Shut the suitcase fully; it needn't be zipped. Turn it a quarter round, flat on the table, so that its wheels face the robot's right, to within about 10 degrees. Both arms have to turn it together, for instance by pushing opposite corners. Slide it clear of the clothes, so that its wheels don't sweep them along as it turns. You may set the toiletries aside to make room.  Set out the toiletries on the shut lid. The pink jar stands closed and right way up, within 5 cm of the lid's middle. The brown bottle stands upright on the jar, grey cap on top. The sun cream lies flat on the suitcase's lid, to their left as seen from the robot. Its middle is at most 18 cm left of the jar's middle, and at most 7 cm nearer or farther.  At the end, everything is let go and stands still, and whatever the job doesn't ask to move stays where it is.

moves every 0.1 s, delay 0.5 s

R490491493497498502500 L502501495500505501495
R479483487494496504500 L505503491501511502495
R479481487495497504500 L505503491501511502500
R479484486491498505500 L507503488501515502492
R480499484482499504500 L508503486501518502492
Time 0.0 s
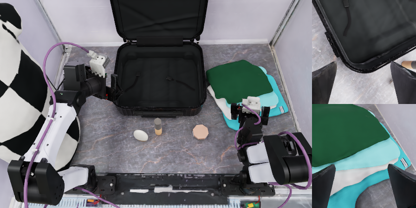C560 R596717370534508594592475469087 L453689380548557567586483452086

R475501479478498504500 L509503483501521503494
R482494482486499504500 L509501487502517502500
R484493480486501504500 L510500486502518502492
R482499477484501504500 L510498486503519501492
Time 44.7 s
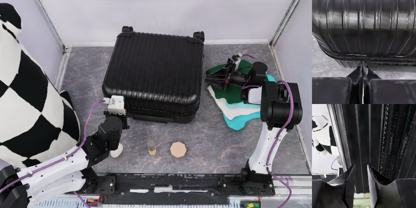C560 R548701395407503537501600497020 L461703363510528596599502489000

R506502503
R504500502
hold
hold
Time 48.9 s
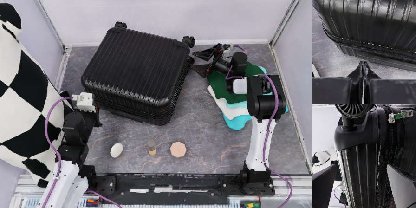C560 R536702422421503561501600496084 L435703365511530595599500489000

R499493517501503500500
R499493516502503500500
R499493515502503499500
R499492515
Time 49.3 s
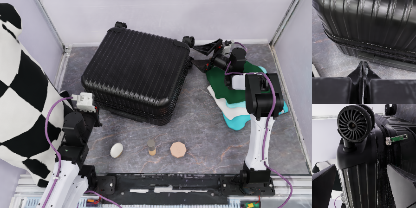C560 R537702429425504566501600495084 L435703365511530595599500489000

R498491513
R498490510
R498492507
R497493505
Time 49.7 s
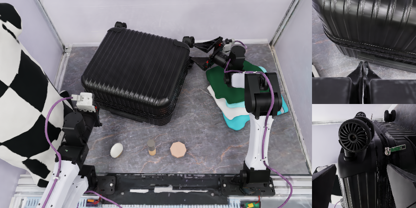C560 R538702433427504568500600495084 L435702365511529595599500489000

R497492505
R497492505
R497492504
R497493504
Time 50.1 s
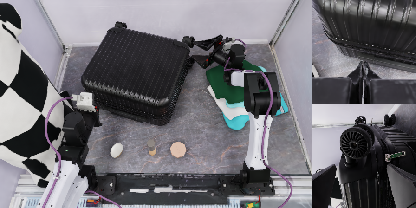C560 R538702436428504570500600494084 L435702365510529595599500489000

R497496502
R497498500
R497500499
hold
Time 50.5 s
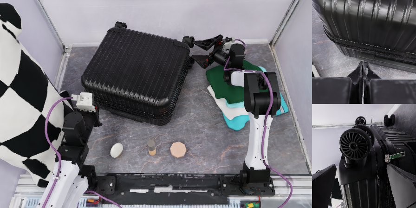C560 R538702436428504570501600494084 L435702365510529595599500489000

hold
hold
hold
R499499510500502501500 L501500506
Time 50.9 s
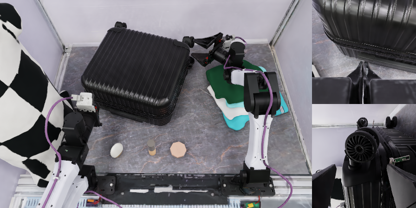C560 R538700437428503570501600496084 L435702365510529595599500489000

R496499521500504501500 L503500513
R491499527500504501500 L505499520
R486501527498503501500 L506495524500500500500
R483502523497502501500 L507486526503500500500
R482502521497501500500 L507477528506500499500
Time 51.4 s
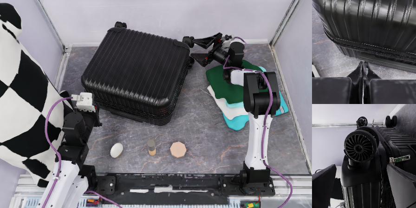C560 R538700437428503570501600497084 L435702365510529595599500489000

R489502514 L505469524509500499500
R496502508 L504467519510500498500
R501503503498501500460 L502470512510500498500
R502502502499501501460 L502472510509500499500
